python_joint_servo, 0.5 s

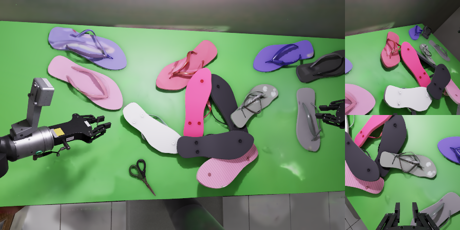R joints 79 84 -94 -104 50 47 49, 353 -307 227, 7 39 -92, 74 -64 -21, 21. L joints -56 82 104 -87 -80 1 -50, 329 284 150, 26 -80 -54, -63 -57 53, 25. Camera 302 203 848, 7 -15 -99, -1 -99 15
right.servo_j([1.382, 1.473, -1.649, -1.809, 0.873, 0.825, 0.859])
right.gripper.move(0.021)
left.servo_j([-0.974, 1.428, 1.806, -1.522, -1.404, 0.021, -0.880])
left.gripper.move(0.025)

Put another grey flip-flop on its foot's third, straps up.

right.servo_j([1.413, 1.468, -1.630, -1.838, 0.795, 0.699, 0.946])
right.gripper.move(0.022)
left.servo_j([-0.815, 1.296, 1.856, -1.341, -1.763, -0.034, -0.999])
left.gripper.move(0.026)
